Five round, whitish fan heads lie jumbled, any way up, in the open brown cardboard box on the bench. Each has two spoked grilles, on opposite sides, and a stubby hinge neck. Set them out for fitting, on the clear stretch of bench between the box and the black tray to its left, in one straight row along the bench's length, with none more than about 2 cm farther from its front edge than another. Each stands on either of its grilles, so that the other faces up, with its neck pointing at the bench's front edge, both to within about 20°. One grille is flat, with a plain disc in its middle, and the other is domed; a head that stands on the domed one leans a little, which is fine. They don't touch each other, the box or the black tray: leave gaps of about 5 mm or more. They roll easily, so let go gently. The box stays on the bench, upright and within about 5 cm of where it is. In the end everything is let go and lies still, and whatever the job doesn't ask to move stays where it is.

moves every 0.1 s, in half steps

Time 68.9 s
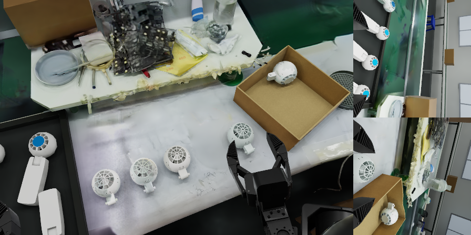C562 R541659330491524597596478515069e629638249 L415627284449527582585502553095e483657185

R500480500e505500508 Le500500500
R500482500
R497476501
R496478502e502502508 Le500500500
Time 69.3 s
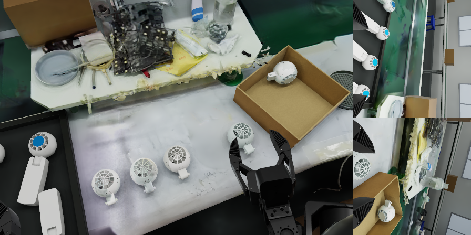C562 R542656329492525597596477514069e629638250 L415627284449527582585502553095e483657185

R499478502
R497484501e501502513 Le500500500
R496478502
R496484502e500502512 Le500500500
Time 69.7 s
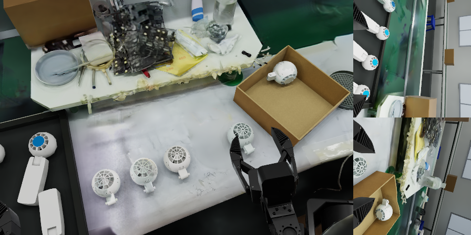C562 R542653329491525596596477514069e630638252 L415627284449527582585502553095e483657185

R496476502
R496484502e502502518 Le500500500
R496478502
R496484502e503502521 Le500500500
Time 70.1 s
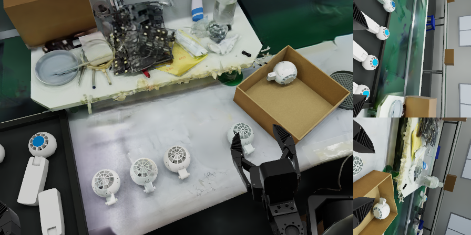C562 R542650329492525596596477514069e630638254 L415627284449527582585502553095e483657185

R497488501
R496494502
R497496501
R497496501
R497496501
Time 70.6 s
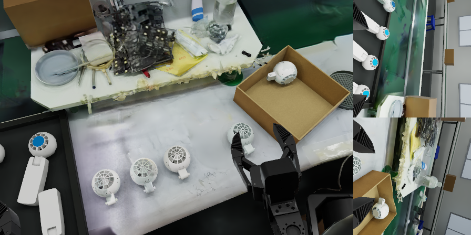C562 R541649329491525597596477514069e630638256 L415627284449527582585502553095e483657185

hold
hold
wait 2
R507502512498498496500
R513504520497496493500
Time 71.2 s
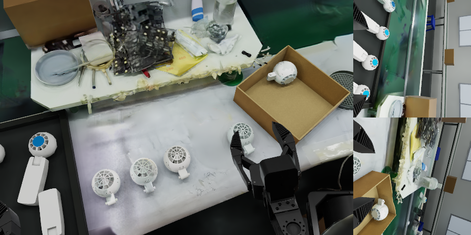C562 R541649331490525596596477516069e630638256 L415627284449527582585502553095e483657185

R521502526497496491500
R523506523495496490500e510488480
R522502524495498492500e509488479
R521506519495500492500
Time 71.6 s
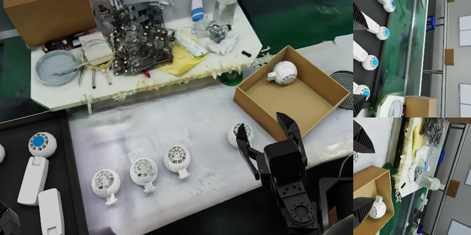C562 R545649336489529595594471520069e632636255 L415627284449527582585502553095e483657185

R518504519497498493500
R520506520495496492500
R523506523495496490500
R523504523497496491500
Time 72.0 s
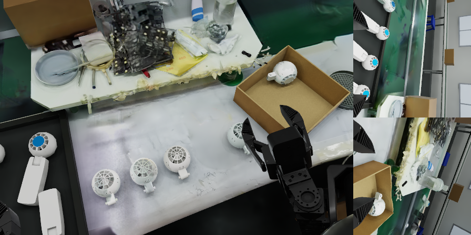C562 R548650340487532594591467524069e634635256 L415627284449527582585502553095e483657185

R522504524497498491500
R520504520497498491500
R519502522497498493500e514488519
R521502523497498493500e517486525
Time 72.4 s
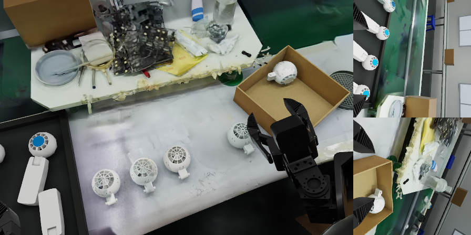C562 R551651344487536592589463527069e636633258 L415627284449527582585502553095e483657185

R523502527498496489500
R522506524495496490500
R522504524497498491500
R520500520497498493500
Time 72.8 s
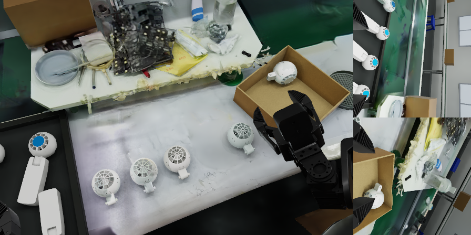C562 R555652348486539591586458531069e637632262 L415627284449527582585502553095e483657185

R517502521497496493500e516484523
R520502525498496492500e518480531
R524506525498498489500
R523508523495498490500
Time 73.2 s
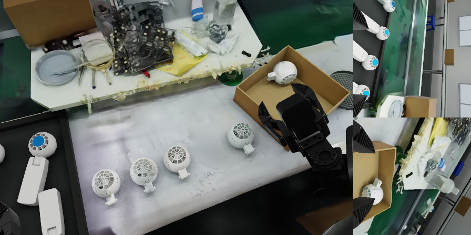C562 R558653353486543589582454535069e640629266 L415627284449527582585502553095e483657185

R521504526495496492500
R517498525497498493500e514480526
R521502523498498492500e516478530
R521504526497496491500
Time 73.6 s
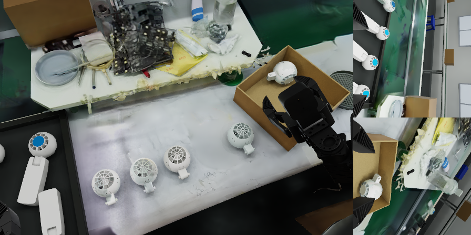C562 R561653357485546588579451538069e642626271 L415627284449527582585502553095e483657185

R525506524495496490500
R522504524497498491500
R521504526497498491500
R517504521497498493500e515472524
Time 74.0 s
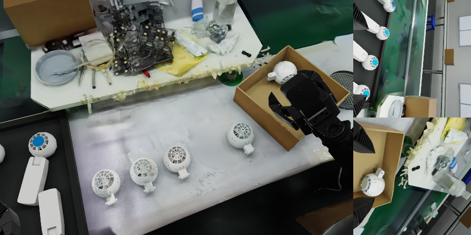C562 R564654362486549586574448542069e643623274 L415627284449527582585502553095e483657185

R518500524497498493500e517468525
R522508521495496490500
R523506523497496491500
R522506521497498491500
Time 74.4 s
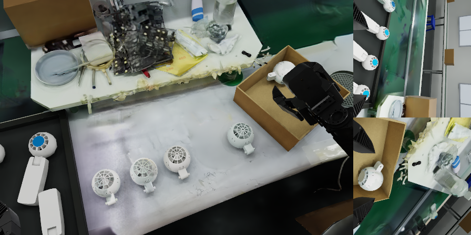C562 R567654366486552584570445545069e645618279 L415627284449527582585502553095e483657185

R521506519495498492500
R517504518497498493500
R516502515499498494500
R514506512496498495500
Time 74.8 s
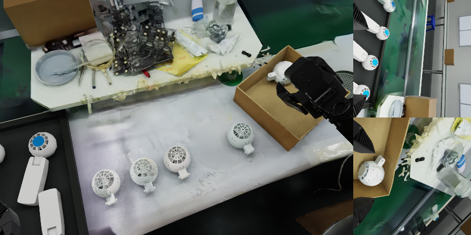C562 R570654370486554583567443548069e646616282 L415627284449527582585502553095e483657185

R514506512496498495500
R512506510497498493500e507478514
R513506509499500494500e507478512
R512504508498500496500
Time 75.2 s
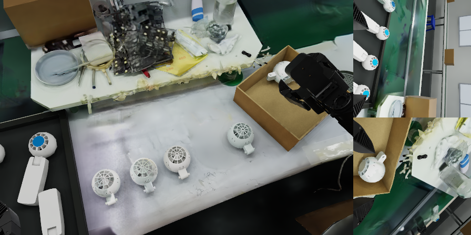C562 R571655372487555582565442549069e647613284 L415627284449527582585502553095e483657185

R512506508
R512504508498498496500
R510506507
R510504507498500496500
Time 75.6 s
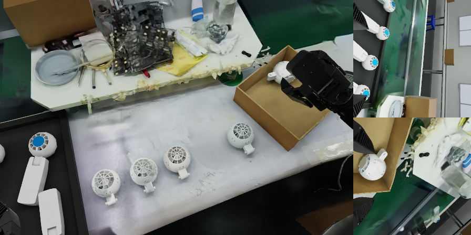C562 R573655373487556582563441551069e648611285 L415627284449527582585502553095e483657185

R509504504
R507502504
R506502506499500497500
R507504504
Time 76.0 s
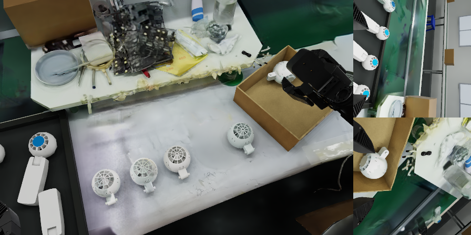C562 R573656374488557581562440551069e648610286 L415627284449527582585502553095e483657185

R507504504498498499500
R507502504498498499500
R508502503
R508504503498500496500
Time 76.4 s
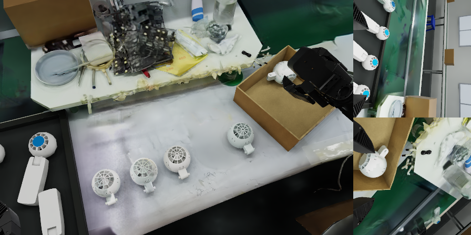C562 R574655375487558581561440552069e648609286 L415627284449527582585502553095e483657185

R508506503e502488508
R507502504
R508504505
R506504502498500499500
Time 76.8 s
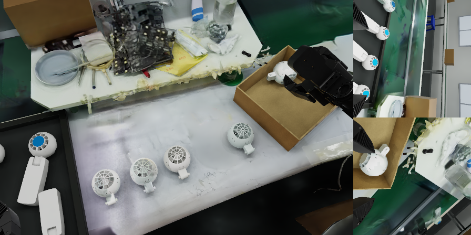C562 R575656376488558581560440552069e648608287 L415627284449527582585502553095e483657185

R504504501
R503504499
R504504498
R504504498
R504504498
R503504499
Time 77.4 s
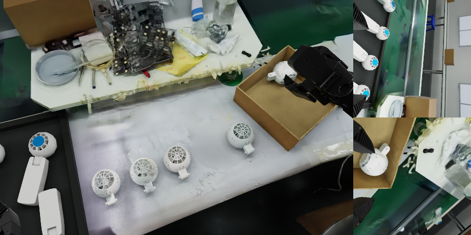C562 R575656376488558580560440553069e648608287 L415627284449527582585502553095e483657185

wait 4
R500512500
R499524502499498497500
R499532502
R499532502
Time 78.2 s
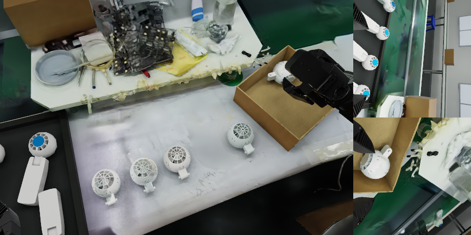C562 R575660377488559580559439553069e648607288 L415627284449527582585502553095e483657185

R500528500
R500528500497500498500
R498528503
R497528505
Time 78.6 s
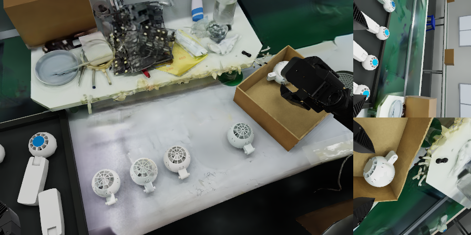C562 R575666377489560579558440554069e648607289 L415627284449527582585502553095e483657185

R496524507500498500500
R497520505
R497516512
R494518520
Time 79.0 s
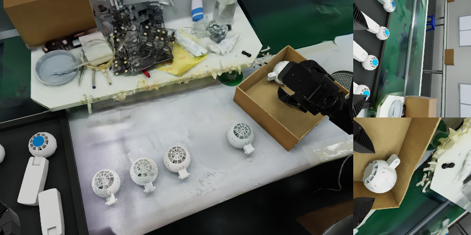C562 R575671378489561579558440555069e647607291 L415627284449527582585502553095e483657185

R492514526
R494512527
R494512527
R491514528
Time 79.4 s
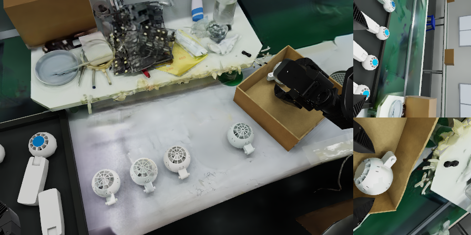C562 R574675383489561579558440555069e646607295 L415627284449527582585502553095e483657185

R492514526
R494508520
R495504516
R498506511
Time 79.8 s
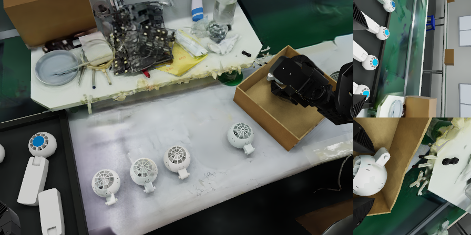C562 R573676387488560579558439555069e644607298 L415627284449527582585502553095e483657185

R499506504500500500483
R500500500500500500483
R500500500500500500486
R499504502500500500492
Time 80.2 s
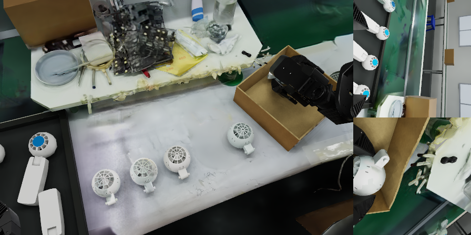C562 R573675387488559580558439554061e644606298 L415627284449527582585502553095e483657185

R500504500500500500492
R500504500500500500492
R500504500
R501504498
R501504498
R500492493
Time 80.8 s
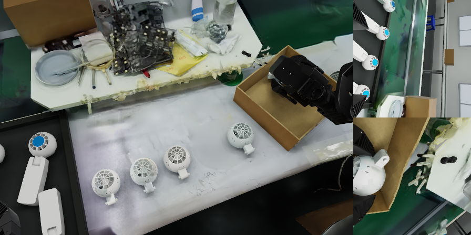C562 R573675387488559580558439554061e644606298 L415627284449527582585502553095e483657185

R500482488
R502474487
R500470488
R502470487
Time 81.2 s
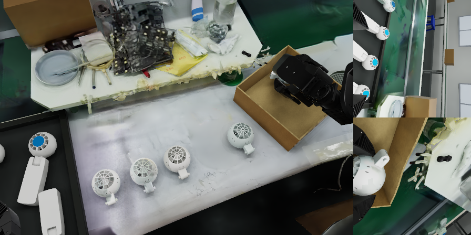C562 R574671384488560579558439554061e646606296 L415627284449527582585502553095e483657185

R500468488
R500470488
R500470488
R500480493
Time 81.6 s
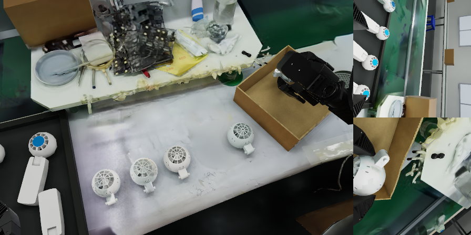C562 R574666382488560579558439555061e647606293 L415627284449527582585502553095e483657185

R499480497
R501474498
R501466498
R501466498
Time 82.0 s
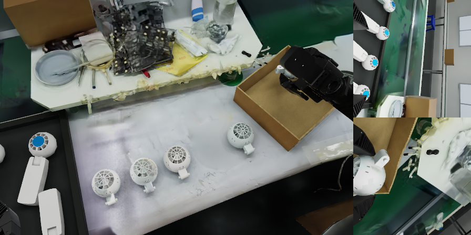C562 R574661381488560579558439555061e647606293 L415627284449527582585502553095e483657185

R500466500
R500466500
R497464501
R496462502
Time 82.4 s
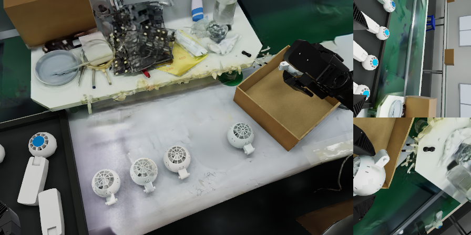C562 R574656380488561579557440555061e647606292 L415627284449527582585502553095e483657185

R497472505
R498484506
R498492503
R498492503
R499492502
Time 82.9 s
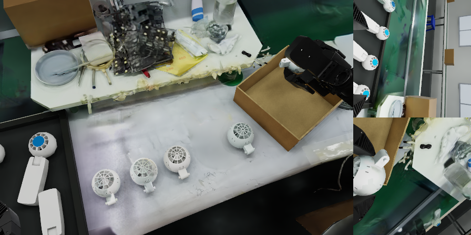C562 R574654380488560579558439555061e647606292 L415627284449527582585502553095e483657185

R499494502
R499496502
R499496502
hold
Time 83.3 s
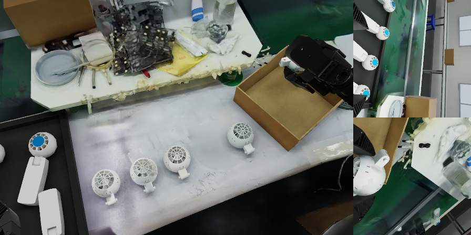C562 R574654380488560579558439554061e647606292 L415627284449527582585502553095e483657185

hold
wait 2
R497498501498498499490e501496503
R489492498498490496490e502486508
R477486492495480492490e502474516
